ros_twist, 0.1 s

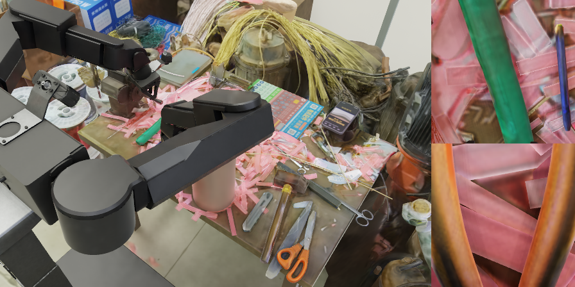R 362 -22 17, 0 0 -100, 21 98 0, 43. L 459 168 156, 20 -5 -98, -25 -97 0, 24. Camera -156 -570 930, 54 42 -73, 61 -79 0

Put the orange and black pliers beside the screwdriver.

right_twist: {linear: {x: 0.000, y: 0.000, z: 0.000}, angular: {x: 0.00, y: 0.00, z: 0.00}}
right_gripper: {position: 0.058}
left_twist: {linear: {x: 0.000, y: 0.000, z: 0.000}, angular: {x: 0.00, y: 0.00, z: 0.00}}
left_gripper: {position: 0.025}
